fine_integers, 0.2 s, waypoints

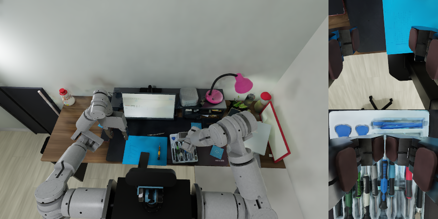R 508 -185 47, 33 4 -94, 8 -100 -2, 18. L 439 270 207, 0 0 -100, -13 -99 0, 94. Camera -104 -39 1334, 57 1 -82, 3 -100 1
50754,-18534,4669,-30634,-1205,-5226,1797,43944,27048,20681,-31343,2047,45,9385

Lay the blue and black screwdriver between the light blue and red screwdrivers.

50699,-18500,4660,-30610,-1244,-5213,1769,43937,27082,20673,-31309,2151,-65,9547
